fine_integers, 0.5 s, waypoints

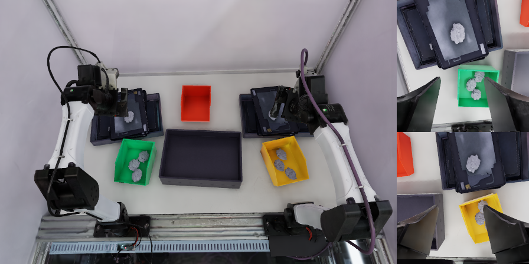R 322 -273 251, 71 5 -70, -10 -98 -17, 75. L 357 320 228, 56 -5 -83, -10 -100 0, 72. Camera -174 -1 953, 52 3 -85, -1 -100 -3
32200,-27299,25097,-27798,2471,-11528,7469,35747,32024,22764,29743,-1422,9120,7187

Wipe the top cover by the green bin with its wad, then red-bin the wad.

42507,-28862,17319,-31037,2762,-6155,6778,42955,32530,16111,30243,-3671,5518,6700
